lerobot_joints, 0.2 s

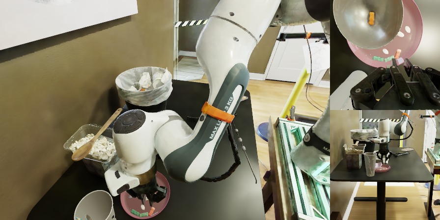R joints 13 40 22 -109 -23 145 -52, 515 350 79, -1 2 -100, -99 -17 1, 23. Camera 345 556 642, 33 -73 -60, -92 -38 -4
{"j1.pos": 12.7, "j2.pos": 40.3, "j3.pos": 21.6, "j4.pos": -108.5, "j5.pos": -23.0, "j6.pos": 144.5, "j7.pos": -51.5, "grip.pos": 26}

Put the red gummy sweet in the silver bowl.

{"j1.pos": 13.4, "j2.pos": 42.6, "j3.pos": 19.6, "j4.pos": -110.0, "j5.pos": -24.6, "j6.pos": 149.0, "j7.pos": -51.0, "grip.pos": 26}
